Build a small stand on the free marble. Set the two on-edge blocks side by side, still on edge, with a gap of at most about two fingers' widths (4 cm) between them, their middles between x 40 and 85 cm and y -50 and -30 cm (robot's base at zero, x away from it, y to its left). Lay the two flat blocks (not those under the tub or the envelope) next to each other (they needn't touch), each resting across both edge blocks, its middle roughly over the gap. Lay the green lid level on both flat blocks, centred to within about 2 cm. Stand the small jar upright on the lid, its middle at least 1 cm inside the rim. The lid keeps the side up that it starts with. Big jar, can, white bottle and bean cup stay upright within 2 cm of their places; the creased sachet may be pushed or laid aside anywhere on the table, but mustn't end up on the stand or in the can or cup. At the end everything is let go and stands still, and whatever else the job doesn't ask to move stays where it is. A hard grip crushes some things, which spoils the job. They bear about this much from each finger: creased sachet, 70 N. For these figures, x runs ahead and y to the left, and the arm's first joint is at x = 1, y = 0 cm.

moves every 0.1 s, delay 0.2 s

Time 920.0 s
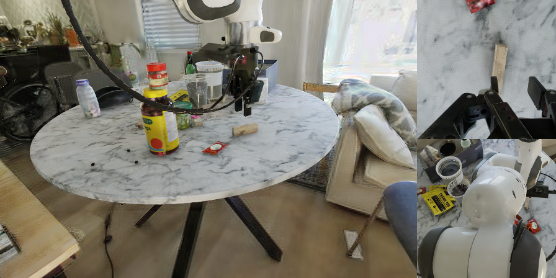C527 R522552398501600503454498589042e420435361

R477503525505475499500
R480503525506475498500
R482502525506475498500
R482501525507476498500
R482500526507476499500
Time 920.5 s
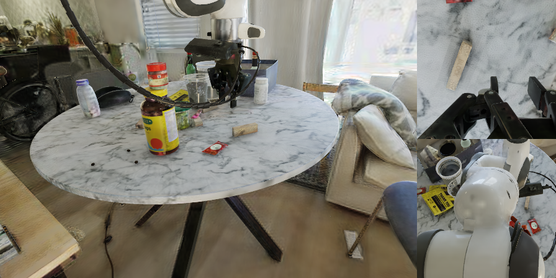C527 R512551409498600509426492567042e417430361

R482500526507476499500
R483500526507476500500
R483500526507476500500
R483500526507476501500
R482500526507476501500
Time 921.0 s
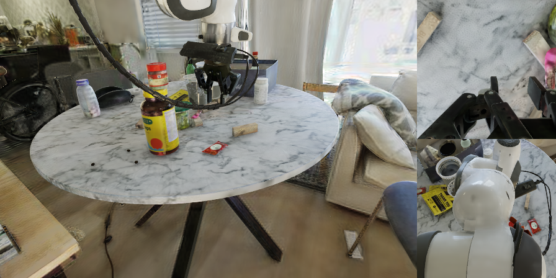C527 R504552418493599514411488543042e416429360

R483501525506478502500
R485502522505480502500
R489502519504483502500
R496503513503489502500
R500503511503491502500
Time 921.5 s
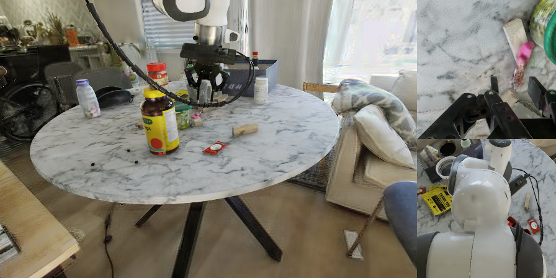C527 R495551428486598517402484512042e416429360

R502503510503492502500
R503503512503493501500
R504504513503493501500
R504504513502493501500
R504504513502493502500
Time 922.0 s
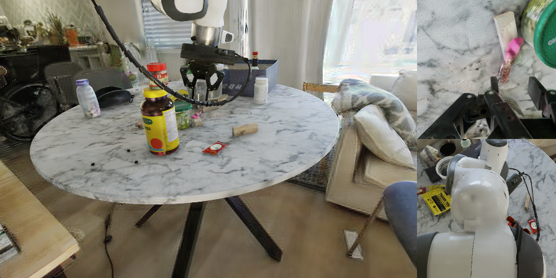C527 R491551430483597518402482501042e416429360

R506504512502494501500
R509504509502496501500
R510504507
R511503505
R511503505
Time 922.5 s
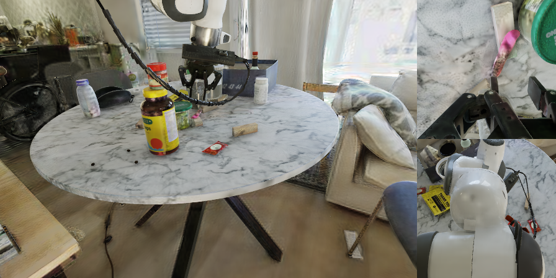C527 R489552432480596518402481494042e417430360

R511503505
R511503505
R510503504
R508503503
R505502501
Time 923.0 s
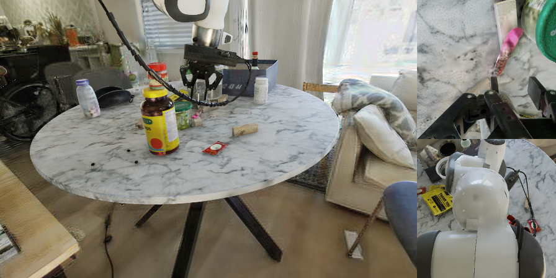C527 R490552433479596519402480494042e418431360

R502501500
hold
R499499499
R498498499
R498498499
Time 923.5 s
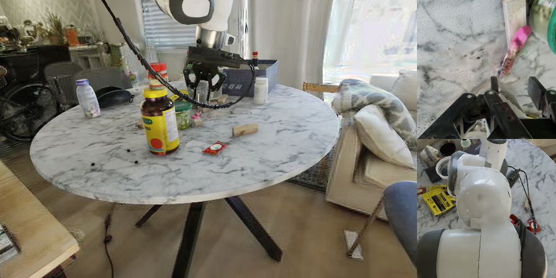C527 R492553434479596519402480493042e419434360

R498499499
R499499498
R499499498
R499499498
R499499498
R498502499498509500500
R498506500497517500500
R498513501497523499500
R498519503497526498500
R497522505498521498500
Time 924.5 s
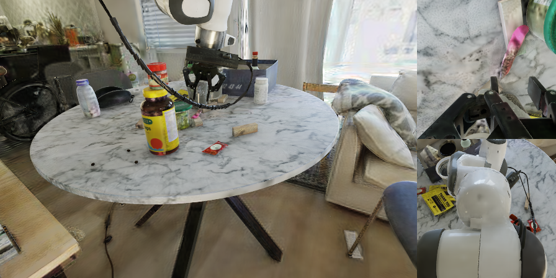C527 R492553434480596519402479502042e419434361

R496521506499516499500
R497519506500511499500
R500518506501508499500
R501515505502506499500
R501514504502505499500
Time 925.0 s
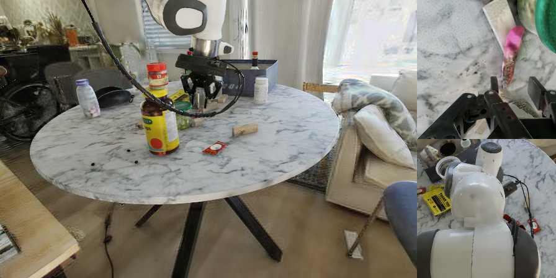C527 R491559435484597518404480521042e419434363

R500514504502504498500
R499514504502504498500
R498514504502504498500
R498513504502503499500
R500510503501503499500
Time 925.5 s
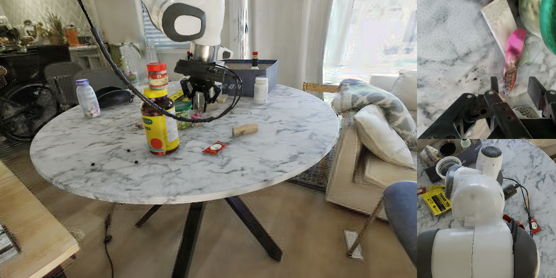C527 R490563435484597518405480523042e419435363

R501507504501503499500
R502506504502503498500
R502505504502503498500
R502505504502503498500
R501505503
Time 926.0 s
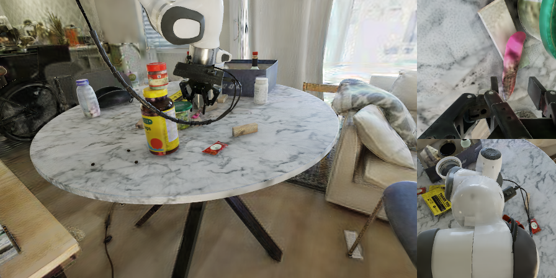C527 R489564435484597519405480523042e419436364

R501504502
R501502501
hold
hold
hold
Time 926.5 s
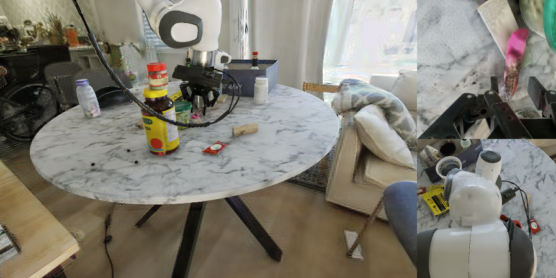C527 R490566436486597520405481525042e419436365

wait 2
R500500500500500500460
R500500500500500500460
R500500500500500500462
R500500500500500500471
R500500500500500500481
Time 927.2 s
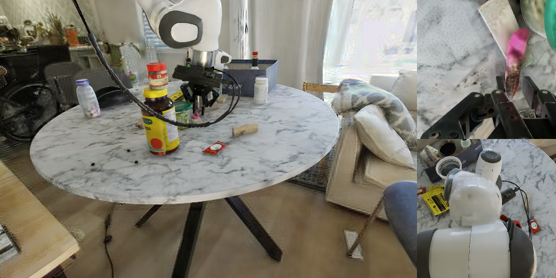C527 R490566436486597520405481526024e419436365

R500500500500500500485
R500500500500500500486
R500500500500500500486
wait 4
R509492493500498500490
R518485487500496500490
R526483483500488501490
R530482480500482501490
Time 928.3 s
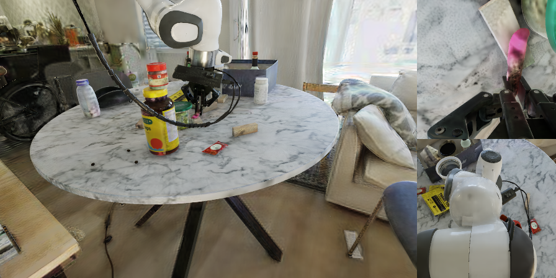C527 R491565435487597520405482525014e419436364

R531486482499477502490
R530494485498474501490
R528502489498474501490
R524507493499477501490
R522509494499480501490
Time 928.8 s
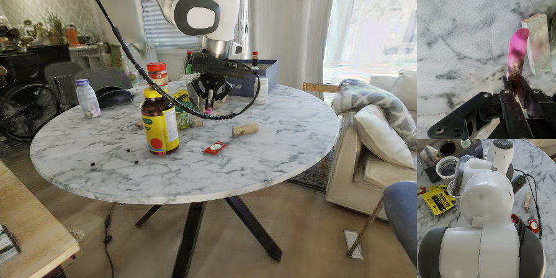C527 R500560429483597518402482504014e422438362

R517510495499485502490
R513510496499489502490
R510510497499492502490
R509510497499494501490
R508509496499495501490
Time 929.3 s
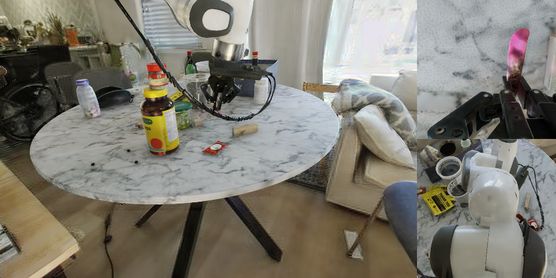C527 R505563428480597514403482485014e426445363

R507507496499495501490
R506504496499496501490
R505501496498497501490
R504499496498498501490
R504499496
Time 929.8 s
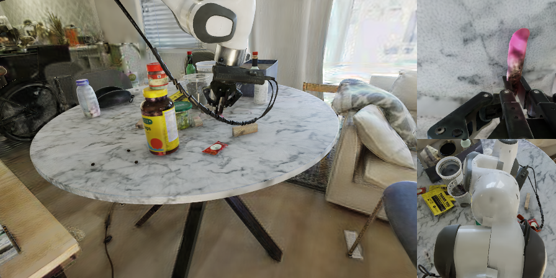C527 R506566428480597513403482481014e427448363

R503499496
R503499497
R503500498
R502501499
hold
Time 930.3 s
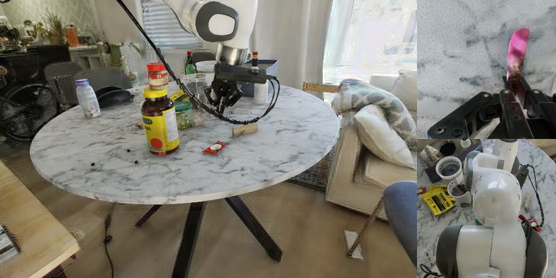C527 R507565427479597512404481479014e428450363

hold
hold
hold
hold
hold
R499499500500500500519
